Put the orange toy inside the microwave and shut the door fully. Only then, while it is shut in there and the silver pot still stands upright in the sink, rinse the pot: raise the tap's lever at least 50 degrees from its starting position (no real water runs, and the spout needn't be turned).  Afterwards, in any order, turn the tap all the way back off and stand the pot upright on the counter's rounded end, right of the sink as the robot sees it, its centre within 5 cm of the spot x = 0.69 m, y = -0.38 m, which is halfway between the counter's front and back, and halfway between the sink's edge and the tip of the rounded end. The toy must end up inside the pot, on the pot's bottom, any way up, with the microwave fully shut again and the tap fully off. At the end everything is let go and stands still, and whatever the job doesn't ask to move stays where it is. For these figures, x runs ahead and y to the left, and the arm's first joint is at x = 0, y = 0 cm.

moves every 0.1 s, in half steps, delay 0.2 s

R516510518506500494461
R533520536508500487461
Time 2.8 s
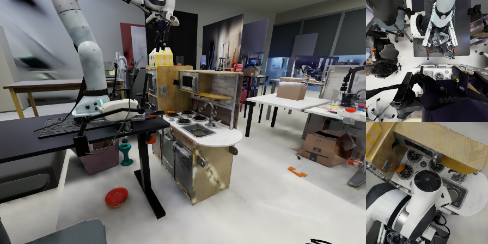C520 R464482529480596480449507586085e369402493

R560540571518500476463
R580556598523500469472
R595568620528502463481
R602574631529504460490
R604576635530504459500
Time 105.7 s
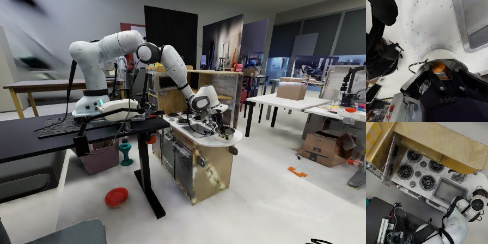C520 R570611497537593497507500600037e454484493

R492500503501500502507
R494474502
R492448503
R491408501
R487374502
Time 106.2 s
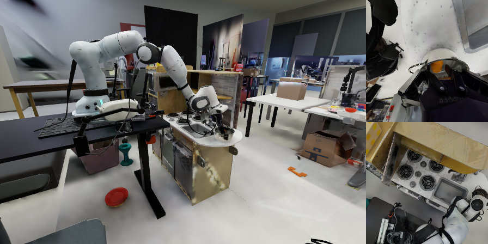C520 R570611498538593497506500600050e454484493

R467368507
R446376512500500507500
R432404516501500509500
R426428515501500509500
R433450510501502509500
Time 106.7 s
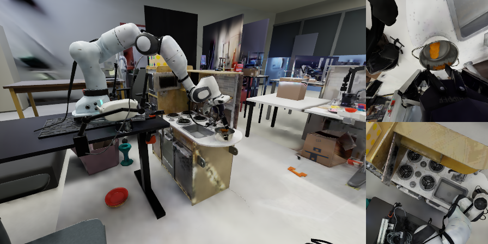C520 R572595498540591497506500600050e454473494

R441462505502502506500
R453468502
R461472499
R466474499
R470474498
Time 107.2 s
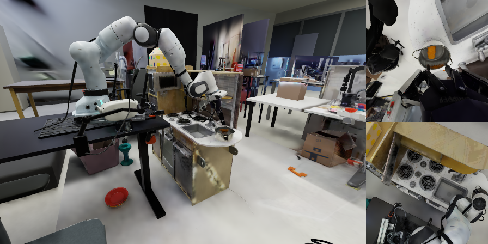C520 R567590501538592498505500600050e452463494

R472474497
R473478499
R474486500
R477498501
R481506500
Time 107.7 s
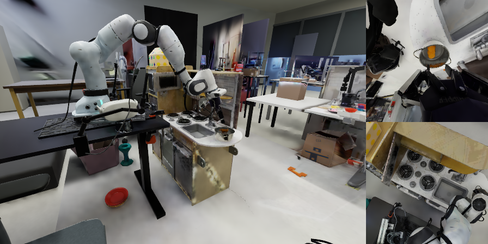C520 R566587500539592498506499600050e451460494

R490510499
R497510499
R504506499
R507502500
R508502502
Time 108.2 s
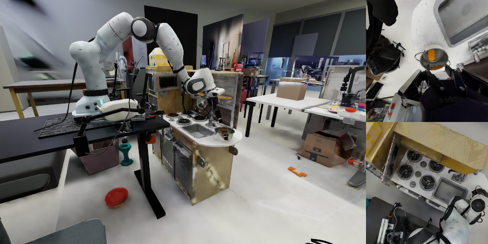C520 R562587500537593498507500600050e450457494

R508502502
R508502502
R508502502
R508502502
R507502500
R507504500
R504504499
R504506499
R502506499
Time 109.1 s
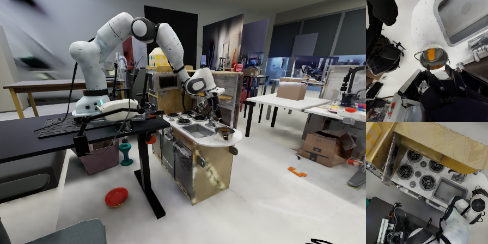C520 R563586500537593498506499600050e450457494

R502504499
hold
hold
hold
hold
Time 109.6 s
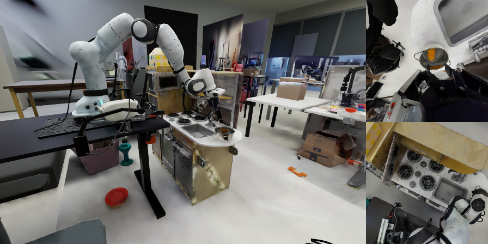C520 R563587501537593498506500600050e450458494

hold
R483484511498496501460
R469468525500492500460
R437436550500484500460
R407406570500476500462
R374376592501470502471
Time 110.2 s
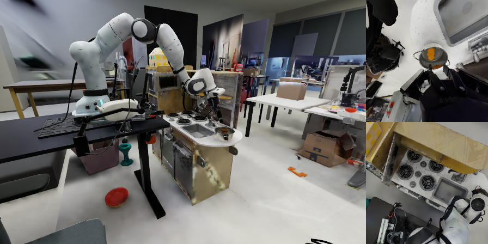C520 R563586502538592498504500600034e449456495

R350356603501464502480
R334344604499460503490
R322342601499458503500
R319344596499458503500
R319350592498458501500
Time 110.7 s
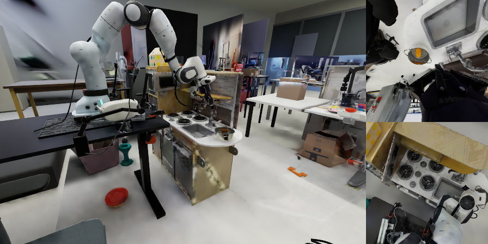C520 R549567520540592506487499599000e439437497

R319358585497456502500
R319366582494456502500
R320378583492456503500
R320388583489454502500
R325406583488454500500
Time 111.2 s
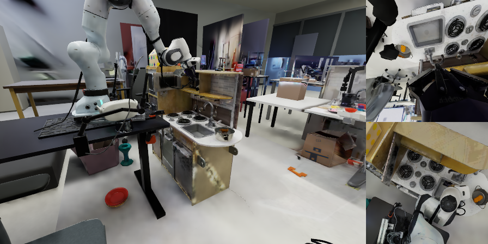C520 R525540544538590520462496593001e417416496

R363442546486464500500
R366450547484464498500
R365456557487460499500
R357450581491454497500
R350450603492450495500
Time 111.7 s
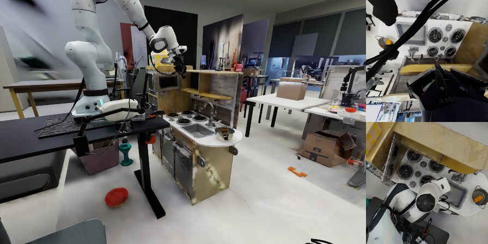C520 R501522563533590528442496581001e392405505

R347452609492448495500
R350458607494448494500
R355464604495448496500
R361468602497448495500
R367472603498450497500
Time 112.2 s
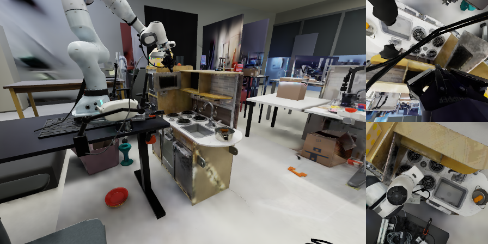C520 R476512589524590536420498559001e372404511

R383480595499460498500
R398490585500472500500
R414502573498482501500
R423512565498490501500
R442532547
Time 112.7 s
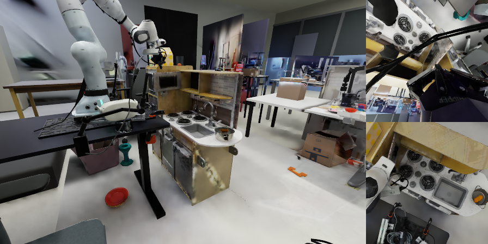C520 R453507610517590541407500538001e364404511

R461550532
R481566515
R496580501
R518584476500504500500
R534580461500508500500
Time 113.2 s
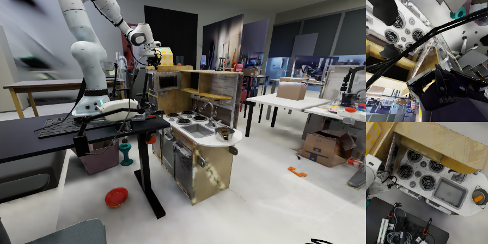C520 R444510619516590541406500535001e366404512

R562562434502514499500
R582544413503520498500
R603528405507526496500
R616520400507530493500
R625518409506532491500
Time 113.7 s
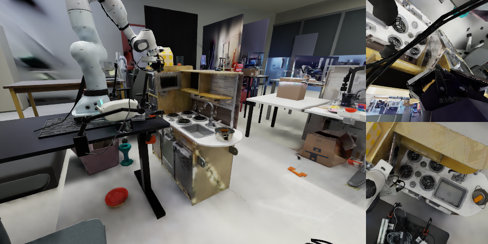C520 R454520612519589542410499544001e377404512

R628518419506534491500
R632520435506534491500
R625518454506532494500
R595518474508524497500
R588514493509524499500
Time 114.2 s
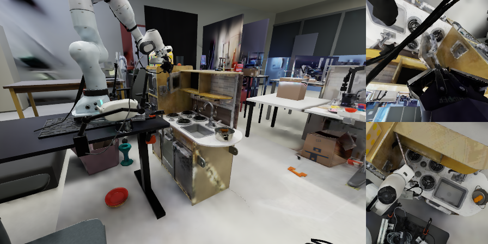C520 R478520597534585540422501563001e386405511

R567512504508518497500
R579508511507520496500
R563508512505516497500
R581506519507522496500
R603506526507526493500
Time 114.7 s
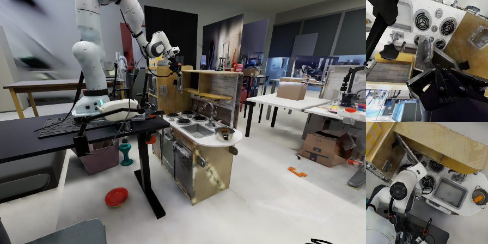C520 R496521594541583537433501574001e399408510

R606510534507526493500
R602514539505522492500
R580516539504516495500
R563514535502512496500
R546510527502508496500
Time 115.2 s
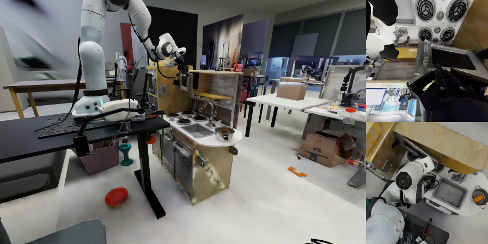C520 R512522596550581532446500584001e406413518

R535506520501506497500
R526504514
R519504511
R512504507
R507504503
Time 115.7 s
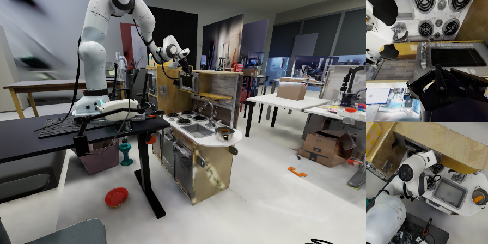C520 R520523601553579531450499587001e410417524

R506502501
R506502501
R504502502
R504502502
R506502501
R506502501
R504502502
R486500493499502498540
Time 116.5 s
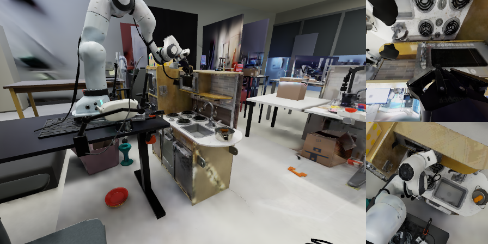C520 R520523601553579530451500587001e410417525

R466498484499502498540
R435492470500500500540
R403488458501500504540
R392480448502498506540
R390470445501498509532
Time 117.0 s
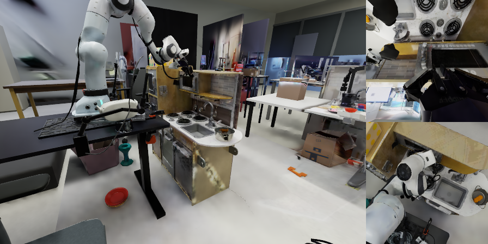C520 R519524600554579528451502587024e408416526

R403468451501498509523
R416474455501500509515
R430482462498500508506
R440490467498500508500
R450496475500500507500
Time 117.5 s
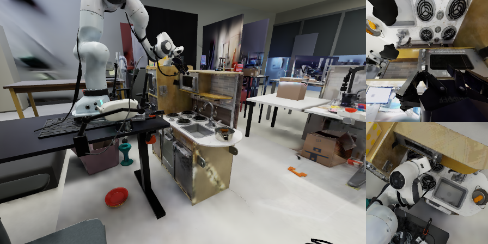C520 R508519595552580528451501587061e400411520

R457500478
R462502482
R465502482
R465502482
R466502484
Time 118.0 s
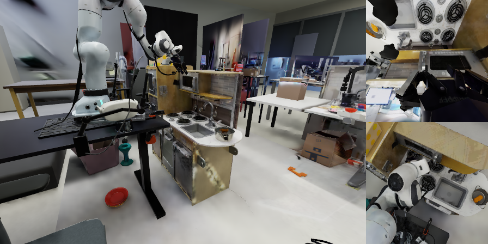C520 R506518594552581528451501587061e398409517

R469500485
R476498489
R484498494
R493500497
hold
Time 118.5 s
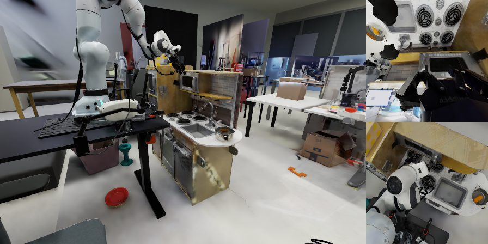C520 R502518592550582528452500587061e396408515

R504502502
R505502504
R505502504
R505502504
R507502503
R507502503
R507502503
R507502503
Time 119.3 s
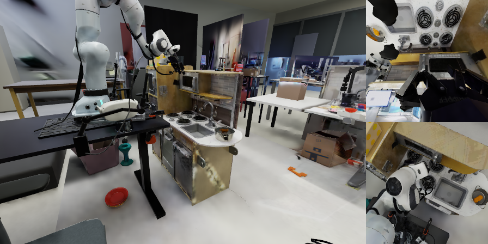C520 R500518591550582528451500587061e395408514

R507502503
R507502503
R507502503
R505502504
R504500502
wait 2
